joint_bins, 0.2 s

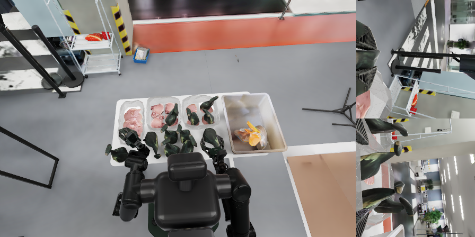R joints 40 -5 1 -128 -9 -6 6, 397 -198 193, 99 15 -2, 15 -98 -10, 95. L joints 13 19 -4 -127 32 20 64, 455 403 189, 69 67 -26, 71 -70 7, 25. Camera -132 31 1374, 49 -2 -87, -5 -100 -1

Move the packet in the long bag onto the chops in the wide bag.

128 128 128 128 128 128 128 255 123 130 132 116 137 144 136 0
